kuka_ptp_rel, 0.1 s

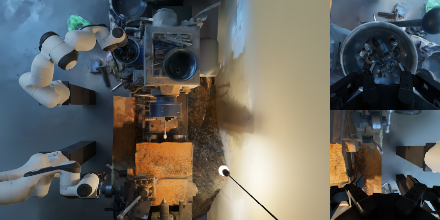R joints 0 -39 -1 -154 0 111 45, 321 -253 309, -5 1 -100, -100 1 5, 85. L joints 50 39 -10 -119 13 156 139, 444 598 -29, 0 -3 -100, -44 90 -2, 41. Camera 689 141 1981, 3 0 -100, 100 1 3

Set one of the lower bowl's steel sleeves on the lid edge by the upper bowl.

L: PTP_REL {A1 -0.25, A2 0.27, A3 0.37, A4 -0.09, A5 -1.18, A6 0.59, A7 -2.77}
L: GRIP(41.9)
